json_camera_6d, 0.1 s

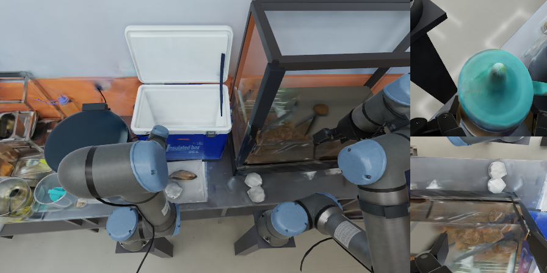R 404 20 713, -3 37 93, -99 10 -8, 87. L -329 222 1072, -44 80 41, -73 -59 36, 65. Camera 1234, 2 -54 -84
{"right": {"position": [0.404, 0.020, 0.713], "rotation": [0.122, 0.922, -0.368, -0.992, 0.101, -0.077], "gripper": 0.087}, "left": {"position": [-0.329, 0.222, 1.072], "rotation": [-0.529, 0.137, -0.838, -0.725, -0.586, 0.362], "gripper": 0.065}}

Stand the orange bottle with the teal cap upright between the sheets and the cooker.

{"right": {"position": [0.404, 0.020, 0.713], "rotation": [0.121, 0.922, -0.368, -0.992, 0.100, -0.077], "gripper": 0.087}, "left": {"position": [-0.329, 0.225, 1.072], "rotation": [-0.522, 0.142, -0.841, -0.732, -0.581, 0.356], "gripper": 0.024}}
